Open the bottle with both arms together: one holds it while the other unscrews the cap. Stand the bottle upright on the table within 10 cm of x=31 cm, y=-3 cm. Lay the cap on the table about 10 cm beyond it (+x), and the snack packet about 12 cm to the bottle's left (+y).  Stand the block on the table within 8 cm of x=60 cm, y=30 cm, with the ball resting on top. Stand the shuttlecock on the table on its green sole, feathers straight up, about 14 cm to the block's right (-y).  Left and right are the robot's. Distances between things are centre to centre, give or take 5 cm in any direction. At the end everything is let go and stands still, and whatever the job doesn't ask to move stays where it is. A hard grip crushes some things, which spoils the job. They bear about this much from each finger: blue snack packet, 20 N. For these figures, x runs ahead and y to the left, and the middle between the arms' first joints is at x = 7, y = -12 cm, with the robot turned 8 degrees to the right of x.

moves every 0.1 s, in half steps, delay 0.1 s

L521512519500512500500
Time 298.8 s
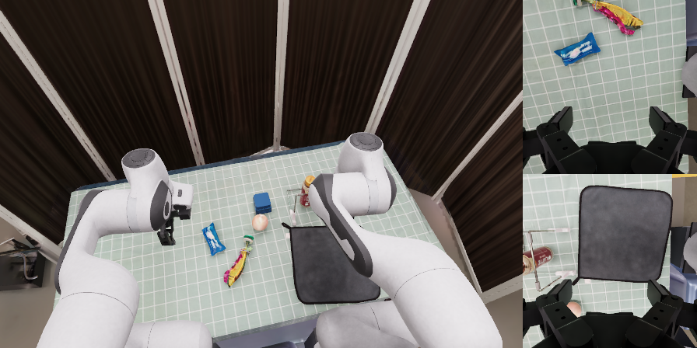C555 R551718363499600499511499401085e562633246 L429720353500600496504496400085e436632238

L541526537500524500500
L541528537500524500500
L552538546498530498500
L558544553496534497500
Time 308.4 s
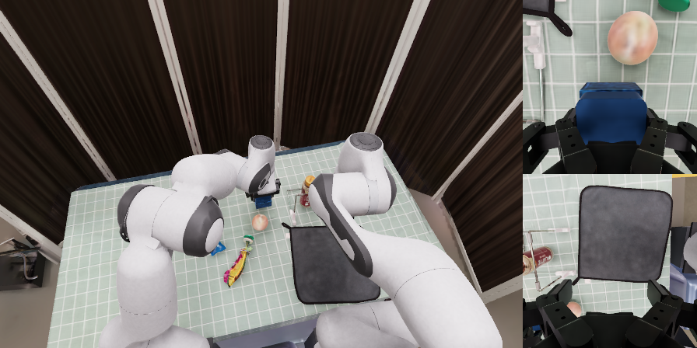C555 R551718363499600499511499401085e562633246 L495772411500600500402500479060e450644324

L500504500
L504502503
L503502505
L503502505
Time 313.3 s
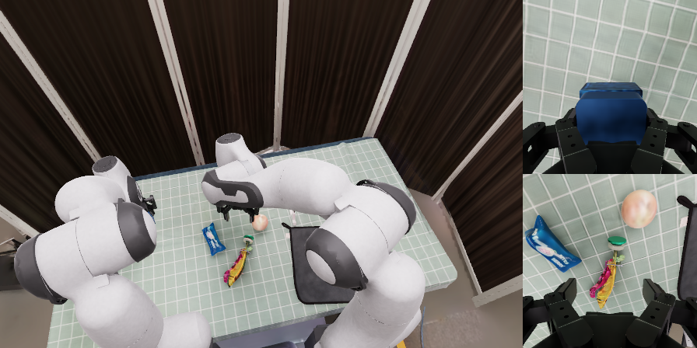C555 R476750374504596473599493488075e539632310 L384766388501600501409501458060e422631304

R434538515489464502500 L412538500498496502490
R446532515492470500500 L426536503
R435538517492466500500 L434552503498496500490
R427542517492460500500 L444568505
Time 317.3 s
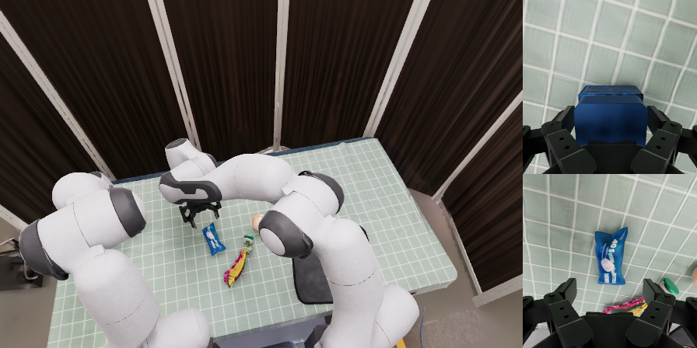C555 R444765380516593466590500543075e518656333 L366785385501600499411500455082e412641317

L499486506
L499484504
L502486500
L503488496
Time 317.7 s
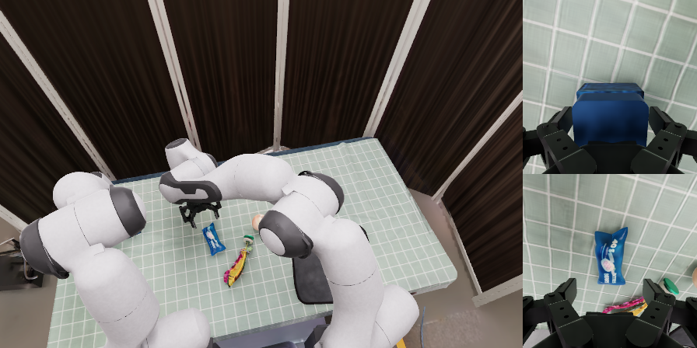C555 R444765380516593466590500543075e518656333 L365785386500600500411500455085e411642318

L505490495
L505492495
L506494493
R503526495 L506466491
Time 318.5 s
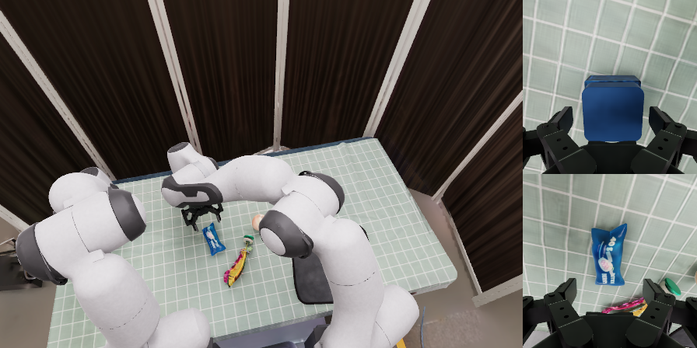C555 R446769378517592466590499543075e518656333 L365777388500600502411501455085e413638313

R498588489 L501404484
R495574493 L501428484
R495564495 L501430486
R493556496 L501434486
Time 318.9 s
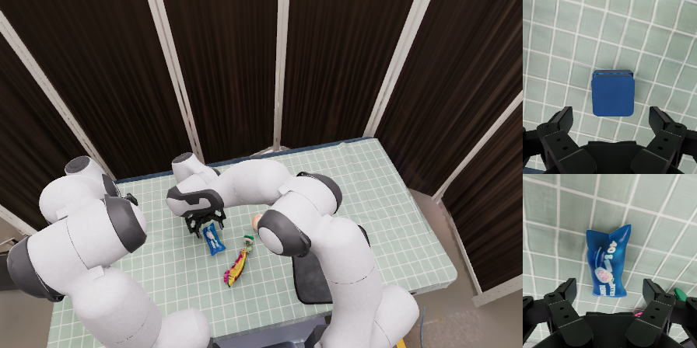C555 R448778376517592465590500543075e517657334 L365765388501600502410501456085e417633306

R492544500 L501454486494498501500
R489536502 L498472489
R489532504 L496488491
R489528506 L494500491496498501500
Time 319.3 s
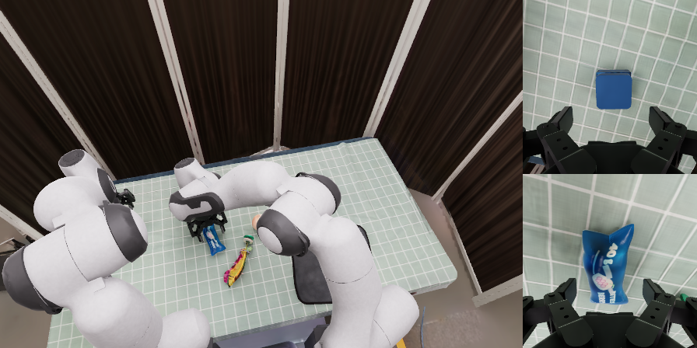C555 R449783374517592465590500543075e517658334 L366756387501600502410502456085e419631301

R486524507 L493504492496498501500
R486524509 L495504493496498501500
R486522509 L495504493
R486522509 L498504498
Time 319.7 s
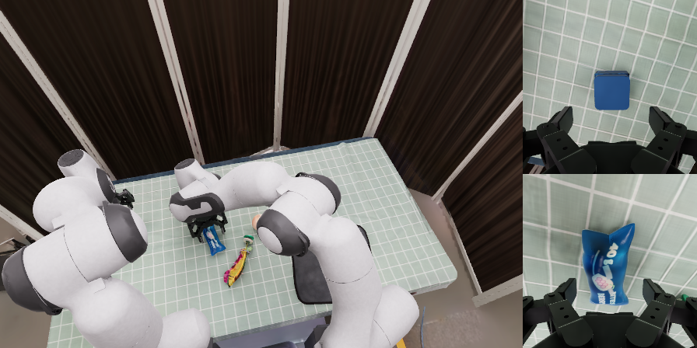C555 R449783374517592465590500543075e517658334 L366756386501600502411501455085e419631300

R486522509
R488520508502500502473
R491514506500500500473
R491508506500500500474
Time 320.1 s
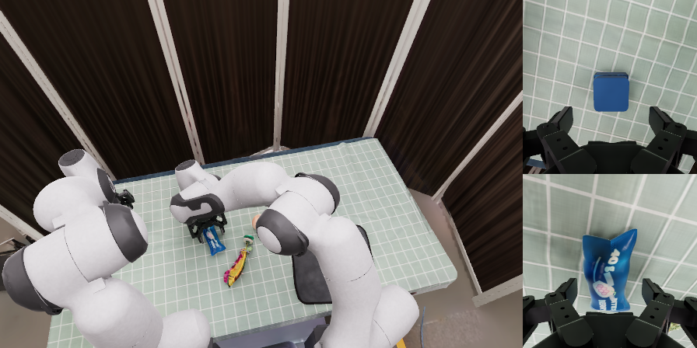C555 R448785374516593466590500543065e516659335 L366756386500600501411501455085e419631301

R492500507500500500490
R495498505
hold
hold
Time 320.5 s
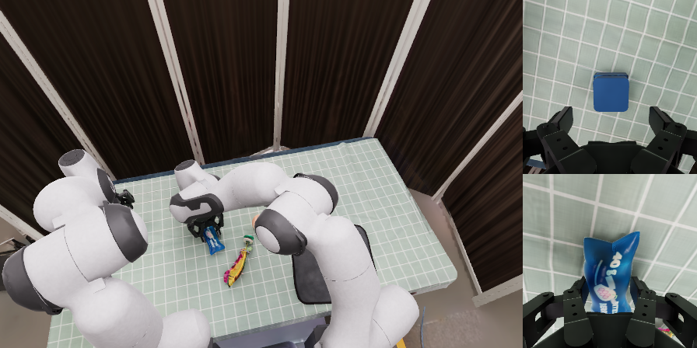C555 R447786375515593466590501543048e516661336 L366756386500600500411501455085e419631301

R502498498
R505498497
R505498497 L497498504
R504498499 L497498504
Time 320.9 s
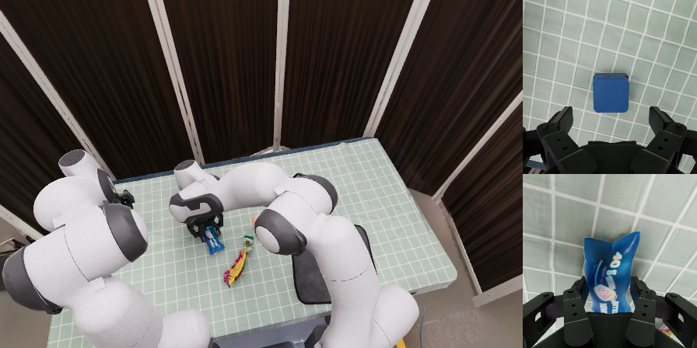C555 R447786375515593466590501543048e516661336 L366756385501600500411501455085e419631301

R502480498 L497498504
R502466500
R502458500
R502452500
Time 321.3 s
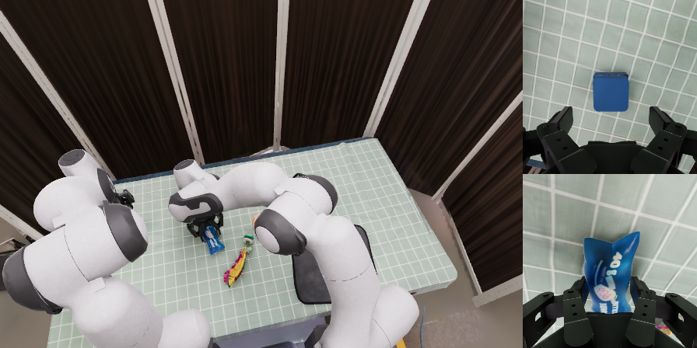C555 R447785375516592466590500543048e516661336 L366756386500600500411501455085e419631301

R505452497
R505454495
R506458493
R504460491
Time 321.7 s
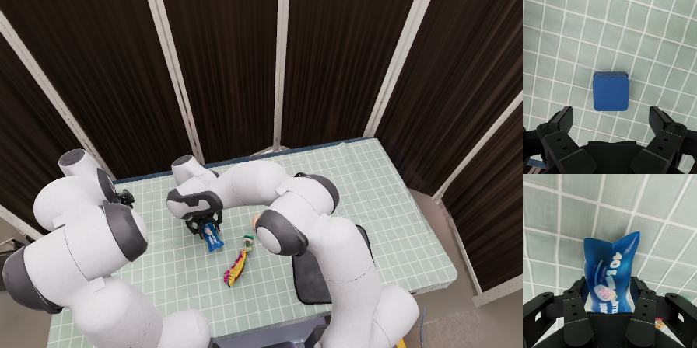C555 R447781376517593466590500543048e516659335 L366756386500600500411501455085e419631301

R504462491
R504464489
R504468489
R504474489
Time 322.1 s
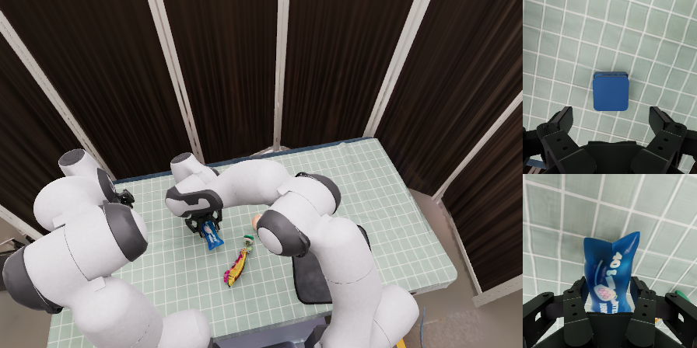C555 R447778376517593466590500544048e517658334 L366756386500600500411501455085e419631301

R504478489
R504482489
R504482489
R504484489
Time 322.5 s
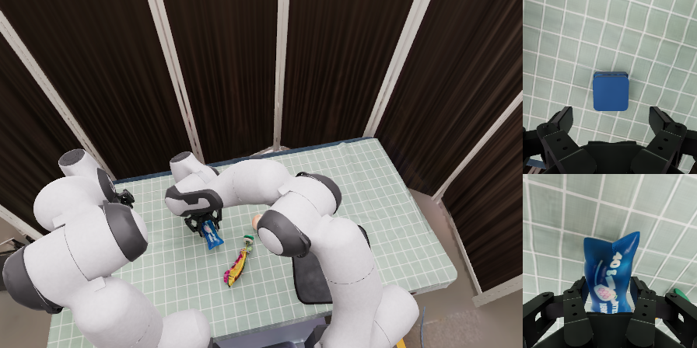C555 R447777376517593466590499544048e517657334 L366756386500600500411501455085e419631301

R504488489
R504492489
R504498493
R501502496
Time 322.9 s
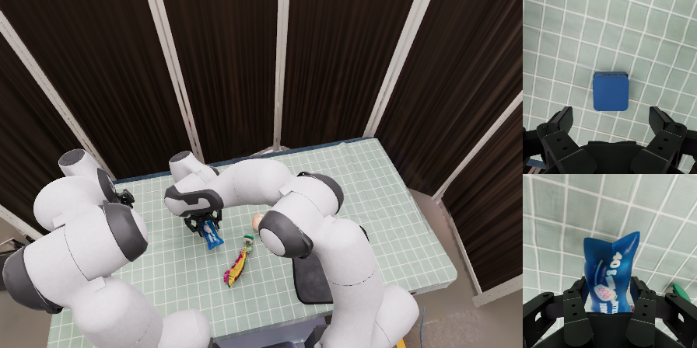C555 R447775375517593467590499544048e518656333 L366756386500600500411501455085e419631301

hold
R497504504
R495504503
R493502503
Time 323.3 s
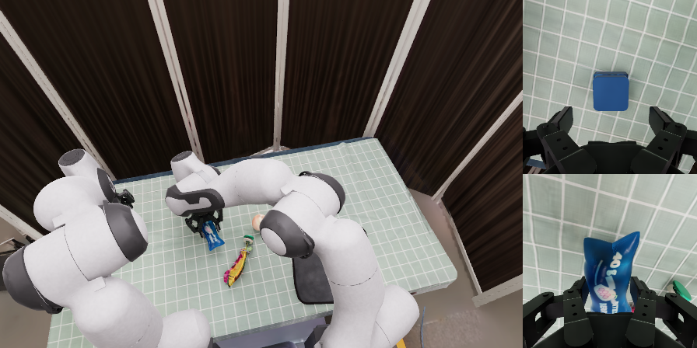C555 R448774374517592466590500543048e518655332 L365756386500600500411501455085e419631301

R493504503
R496504501
R498504502
hold
